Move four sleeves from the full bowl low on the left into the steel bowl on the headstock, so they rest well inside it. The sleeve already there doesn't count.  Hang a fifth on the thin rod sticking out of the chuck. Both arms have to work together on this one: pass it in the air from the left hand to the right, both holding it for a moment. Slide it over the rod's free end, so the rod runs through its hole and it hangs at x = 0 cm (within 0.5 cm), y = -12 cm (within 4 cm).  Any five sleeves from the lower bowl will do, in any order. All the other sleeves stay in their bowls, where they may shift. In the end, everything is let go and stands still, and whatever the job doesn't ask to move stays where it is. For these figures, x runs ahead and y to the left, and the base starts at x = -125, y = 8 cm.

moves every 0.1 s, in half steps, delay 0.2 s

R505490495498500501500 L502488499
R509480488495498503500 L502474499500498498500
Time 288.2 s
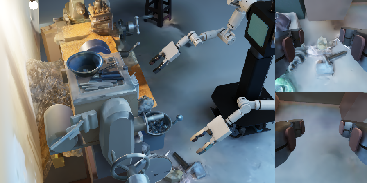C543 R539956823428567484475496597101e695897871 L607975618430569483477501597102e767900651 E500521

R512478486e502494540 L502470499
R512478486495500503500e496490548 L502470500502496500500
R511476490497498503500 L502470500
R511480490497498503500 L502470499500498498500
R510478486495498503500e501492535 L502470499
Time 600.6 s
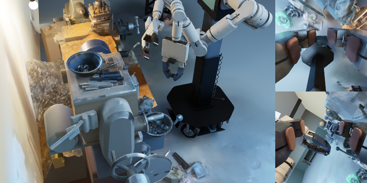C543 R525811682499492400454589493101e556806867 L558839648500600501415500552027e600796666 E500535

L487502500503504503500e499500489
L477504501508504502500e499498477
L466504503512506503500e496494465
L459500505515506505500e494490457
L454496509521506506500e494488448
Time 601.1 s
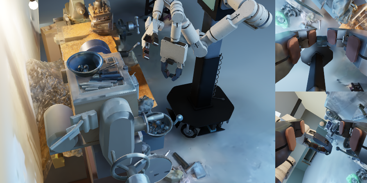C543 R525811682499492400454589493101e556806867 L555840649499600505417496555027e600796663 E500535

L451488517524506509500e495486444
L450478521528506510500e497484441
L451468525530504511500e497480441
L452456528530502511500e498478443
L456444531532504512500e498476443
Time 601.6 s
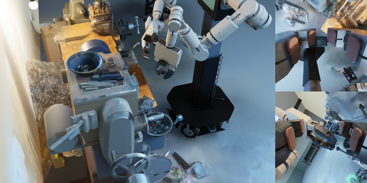C543 R525811682499492400454589493101e556806867 L542837655492596528421477557027e599793650 E500535

L461436528532502512500e501476448
L468434524528500510500e502480457
L475438520522500511500e502482465
L481450513516500509500e502488473
L490470507511500505500e501490484
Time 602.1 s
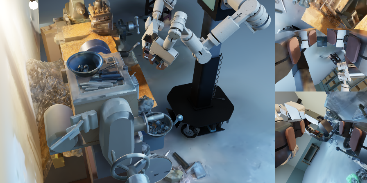C543 R525811682499492400454589493101e556806867 L532822663484583554426454549027e598787637 E500535

L496488501e500494494
hold
hold
hold
hold
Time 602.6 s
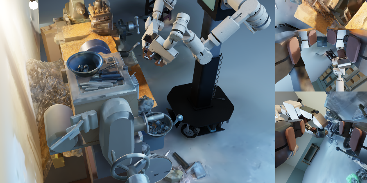C543 R525811682499492400454589493101e556806867 L530816664481579559428448546027e599786634 E500535

R501498496e501500498
R503500490504502499500e499498498
R507500483509502498500e497498497
R511498478512502495500e495496494
R511498476512504495500e494496492
R517496478514504494500e494496492
R520496481517504492500e492494491
R519492487518504495500e493494490
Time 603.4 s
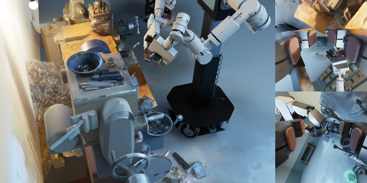C543 R528814677496505400458591506101e555805866 L530816664481579559428448546027e599786634 E500535

R519494493518504495500e490492491
R519490499518506497500e490492491
R517492507517506499500e492494491
R515490513513506498500e494494492
R514492515513506498500e495496494
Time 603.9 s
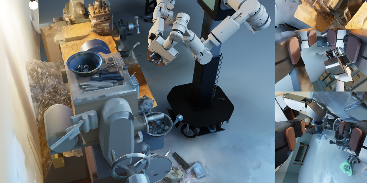C543 R532813676491522403463590524101e553804864 L530816664481579559428448546027e599786634 E500535

R512494516511504499500e496496493
R509492513506504500500e497496495
R504496507e497498497
R503496503e499498498
hold
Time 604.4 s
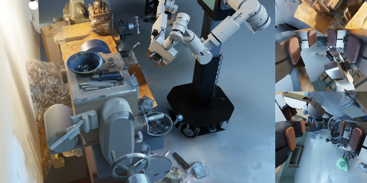C543 R534811679487530405465588532101e552803862 L530816664481579559428448546027e599786634 E500535

hold
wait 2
R499502489502500501460
R497506482502500501460
R499502483
R499502483
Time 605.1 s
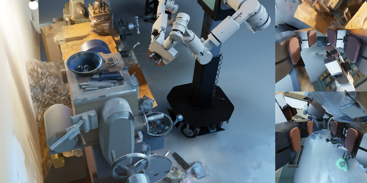C543 R534812678487530406465587533061e552803861 L530816664481579559428448546027e599786634 E500535

R499502483
R500504485
R500502487
R501502488
R501502490
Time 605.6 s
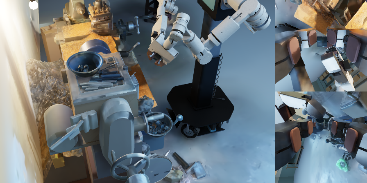C543 R533813674487531406465587533062e552803857 L530816664481579559428448546027e599786634 E500535

R501502490
R498500491
R498500491
R500500492
R502502494
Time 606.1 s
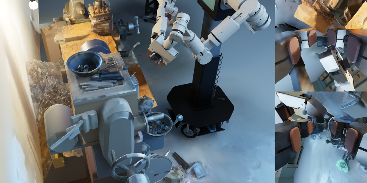C543 R533814672487531406465587533062e552803855 L530816664481579559428448546027e599786634 E500535

R501500496
R499500496
R500500494
R500500494
R499500496
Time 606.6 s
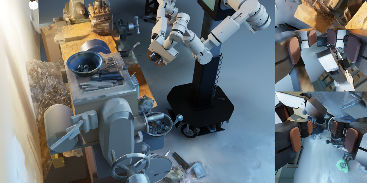C543 R533814670487531406465587533061e552803854 L530816664481579559428448546027e599786634 E500535

R499500496
R502500494
R502500494
R499500496
R499502496
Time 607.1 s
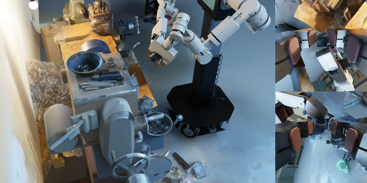C543 R533814669487531406465587533061e552802853 L530816664481579559428448546027e599786634 E500535

R501500496
R501500496
hold
hold
hold
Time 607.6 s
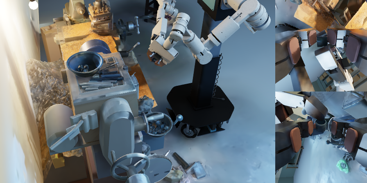C543 R533815668487531406465587533060e552803852 L530816664481579559428448546027e599786634 E500535

hold
hold
hold
hold
hold
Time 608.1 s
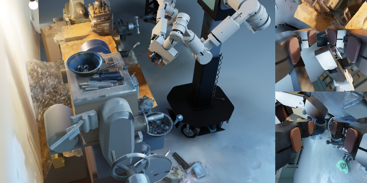C543 R533815668487531406465587533062e552803852 L530816664481579559428448546027e599786634 E500535

hold
hold
hold
hold
hold
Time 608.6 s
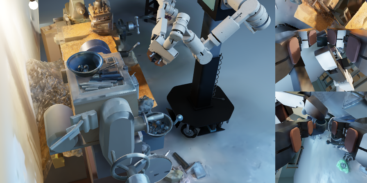C543 R533815668487531406465587533062e552803852 L530816664481579559428448546027e599786634 E500535

hold
hold
hold
hold
hold
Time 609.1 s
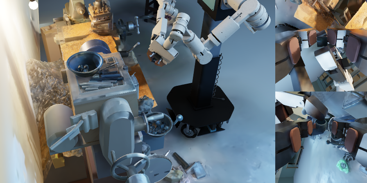C543 R533815668487531406465587533062e552803852 L530816664481579559428448546027e599786634 E500535

hold
hold
hold
hold
hold
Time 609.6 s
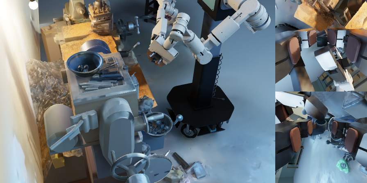C543 R533815668487531406465587533062e552803852 L530816664481579559428448546027e599786634 E500535

hold
hold
hold
hold
hold
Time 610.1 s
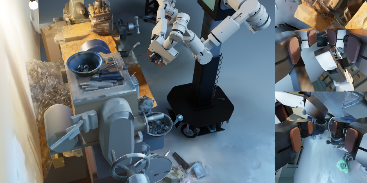C543 R533815668487531406465587533061e552803852 L530816664481579559428448546027e599786634 E500535

hold
hold
hold
hold
hold
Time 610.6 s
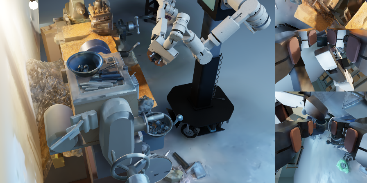C543 R533815668487531406465587533060e552803852 L530816664481579559428448546027e599786634 E500535

hold
hold
hold
hold
hold
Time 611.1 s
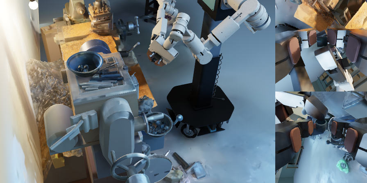C543 R533815668487531406465587533061e552803852 L530816664481579559428448546027e599786634 E500535

hold
hold
hold
hold
hold
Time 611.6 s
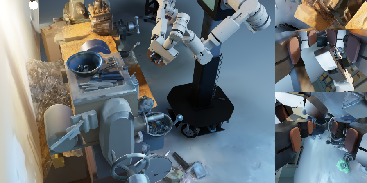C543 R533815668487531406465587533062e552803852 L530816664481579559428448546027e599786634 E500535

hold
hold
hold
hold
hold
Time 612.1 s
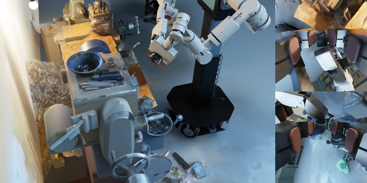C543 R533815668487531406465587533061e552803852 L530816664481579559428448546027e599786634 E500535

hold
hold
hold
hold
hold
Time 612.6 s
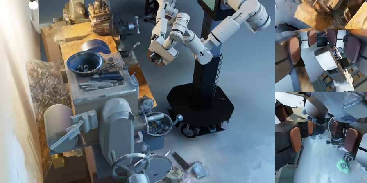C543 R533815668487531406465587533060e552803852 L530816664481579559428448546027e599786634 E500535

hold
hold
hold
hold
hold
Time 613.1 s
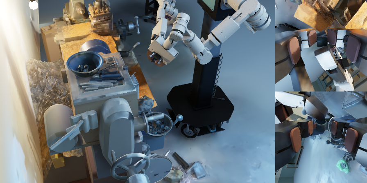C543 R533815668487531406465587533060e552803852 L530816664481579559428448546027e599786634 E500535

hold
hold
hold
hold
hold
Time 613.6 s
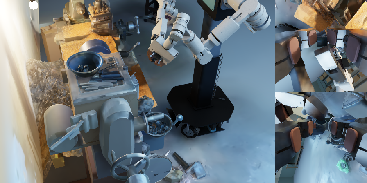C543 R533815668487531406465587533062e552803852 L530816664481579559428448546027e599786634 E500535

hold
hold
hold
hold
hold
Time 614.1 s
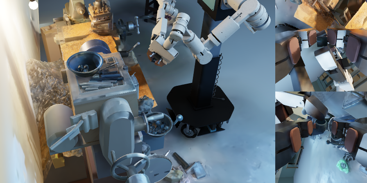C543 R533815668487531406465587533062e552803852 L530816664481579559428448546027e599786634 E500535

hold
hold
hold
hold
hold
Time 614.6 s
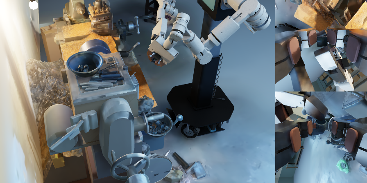C543 R533815668487531406465587533062e552803852 L530816664481579559428448546027e599786634 E500535

hold
hold
hold
hold
hold
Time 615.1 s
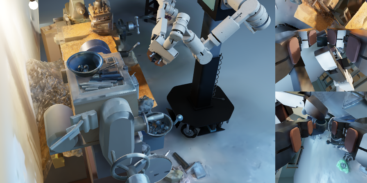C543 R533815668487531406465587533060e552803852 L530816664481579559428448546027e599786634 E500535

hold
hold
hold
hold
hold
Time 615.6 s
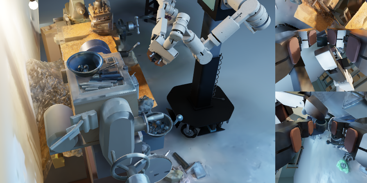C543 R533815668487531406465587533060e552803852 L530816664481579559428448546027e599786634 E500535

hold
hold
hold
hold
hold
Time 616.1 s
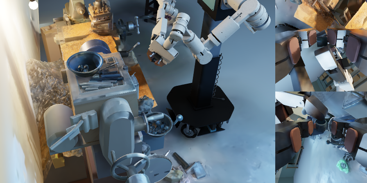C543 R533815668487531406465587533062e552803852 L530816664481579559428448546027e599786634 E500535

hold
hold
hold
R501498498
R503496497
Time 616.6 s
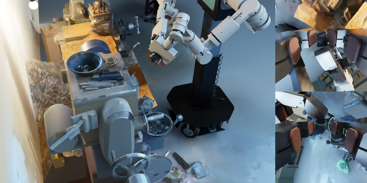C543 R533815668487531406465587533062e552803852 L530816664481579559428448546027e599786634 E500535

R503496497
hold
hold
hold
hold
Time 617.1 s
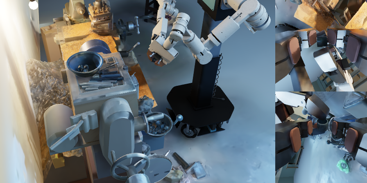C543 R533814667487530406465587533062e552803851 L530816664481579559428448546027e599786634 E500535

hold
hold
hold
hold
hold
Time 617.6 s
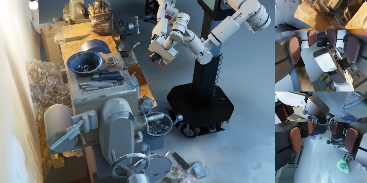C543 R533814667487530406465587533061e552803851 L530816664481579559428448546027e599786634 E500535

hold
hold
hold
hold
hold
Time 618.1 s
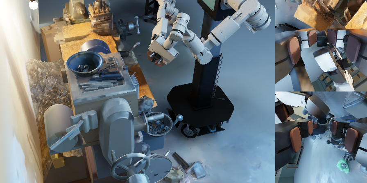C543 R533814667487530406465587533060e552802851 L530816664481579559428448546027e599786634 E500535

hold
hold
hold
hold
hold
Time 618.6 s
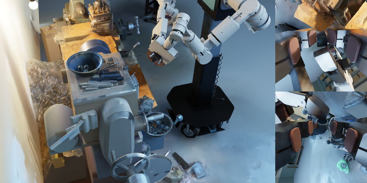C543 R533814667487530406465587533060e552802851 L530816664481579559428448546027e599786634 E500535

hold
hold
hold
hold
hold
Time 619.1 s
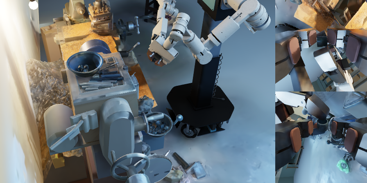C543 R533814667487530406465587533061e552802851 L530816664481579559428448546027e599786634 E500535

hold
hold
hold
hold
hold
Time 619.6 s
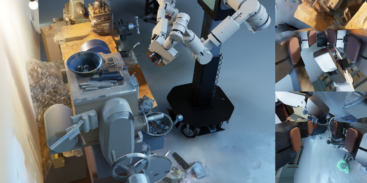C543 R533814667487530406465587533062e552802851 L530816664481579559428448546027e599786634 E500535

hold
hold
hold
hold
hold
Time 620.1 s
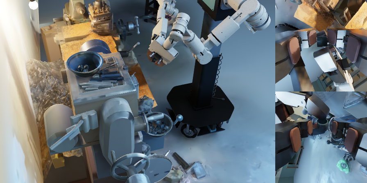C543 R533814667487530406465587533062e552802851 L530816664481579559428448546027e599786634 E500535

hold
hold
hold
hold
hold
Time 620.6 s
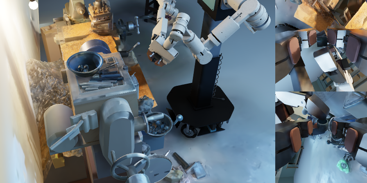C543 R533814667487530406465587533060e552802851 L530816664481579559428448546027e599786634 E500535

hold
hold
hold
hold
hold
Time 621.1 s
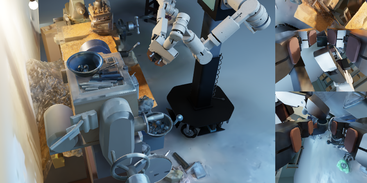C543 R533814667487530406465587533060e552802851 L530816664481579559428448546027e599786634 E500535

hold
hold
hold
hold
hold
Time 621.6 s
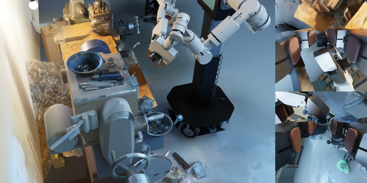C543 R533814667487530406465587533062e552802851 L530816664481579559428448546027e599786634 E500535

hold
hold
hold
hold
hold
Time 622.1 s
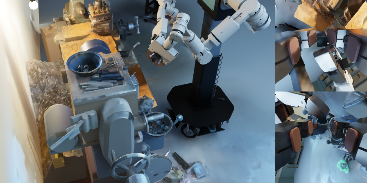C543 R533814667487530406465587533062e552802851 L530816664481579559428448546027e599786634 E500535

hold
hold
hold
hold
hold
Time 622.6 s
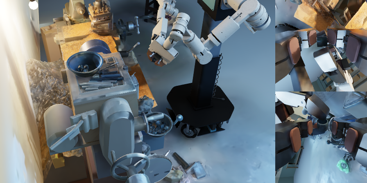C543 R533814667487530406465587533062e552802851 L530816664481579559428448546027e599786634 E500535

hold
hold
hold
hold
hold
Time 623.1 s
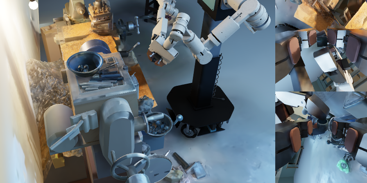C543 R533814667487530406465587533061e552802851 L530816664481579559428448546027e599786634 E500535

hold
hold
hold
hold
hold
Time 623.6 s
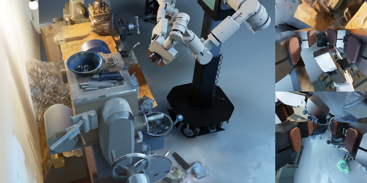C543 R533814667487530406465587533060e552802851 L530816664481579559428448546027e599786634 E500535

hold
hold
hold
hold
hold
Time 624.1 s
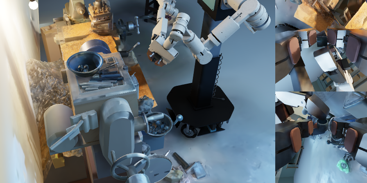C543 R533814667487530406465587533060e552802851 L530816664481579559428448546027e599786634 E500535

hold
hold
hold
hold
hold
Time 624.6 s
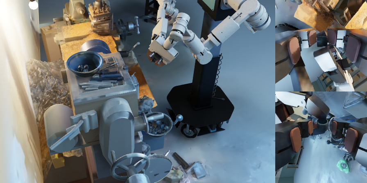C543 R533814667487530406465587533061e552802851 L530816664481579559428448546027e599786634 E500535

hold
R500500500500500500467
R500502500500500500468
hold
R498500499
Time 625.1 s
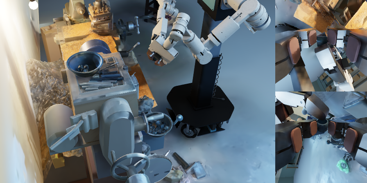C543 R533814667487531406465587533028e552802851 L530816665481578559428448546027e599786634 E500535

R499500498
R499502496
R499502496
hold
hold
